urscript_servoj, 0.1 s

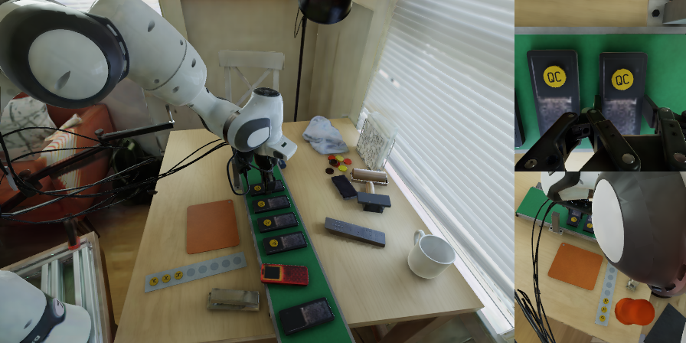R joints 17 40 -5 -104 4 143 31, 634 139 57, 0 -1 -100, 33 94 -1, 50. Camera 303 -359 679, 38 63 -68, 85 -53 -2
servoj([0.2883, 0.6898, -0.0792, -1.8095, 0.0622, 2.4904, 0.5380])
rq_move(110)

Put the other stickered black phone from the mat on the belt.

servoj([0.2883, 0.6890, -0.0792, -1.8098, 0.0622, 2.4906, 0.5379])
rq_move(67)
